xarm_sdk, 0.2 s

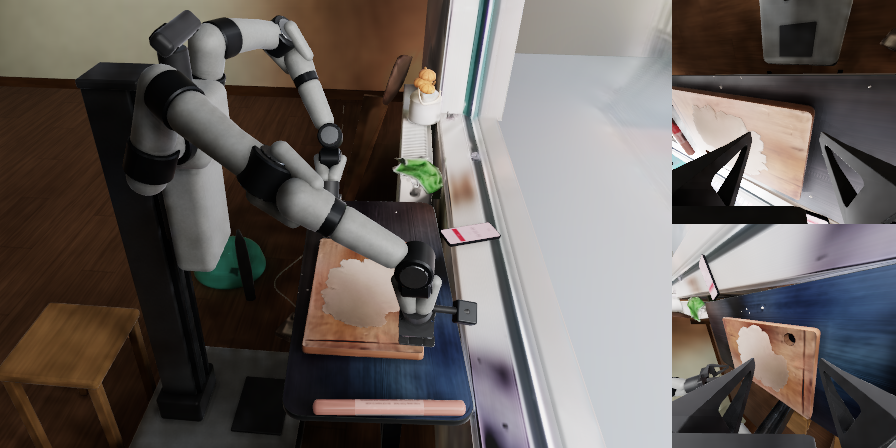R 501 -213 121, 12 57 -81, -2 -82 -58, 79. L 267 159 66, 1 -37 -93, -3 93 -37, 84. Camera 418 -1044 914, -9 82 -56, 99 10 0
right.set_servo_cartesian([500.6, -213.5, 121.5, -144.5, -4.8, -4.8])
right.set_gripper_position(751)
left.set_servo_cartesian([267.1, 159.2, 66.3, -158.4, -0.3, -178.5])
left.set_gripper_position(789)

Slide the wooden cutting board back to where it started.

right.set_servo_cartesian([500.6, -213.6, 121.5, -144.4, -4.8, -4.9])
right.set_gripper_position(757)
left.set_servo_cartesian([266.9, 158.6, 52.1, -158.4, -0.2, -178.4])
left.set_gripper_position(836)
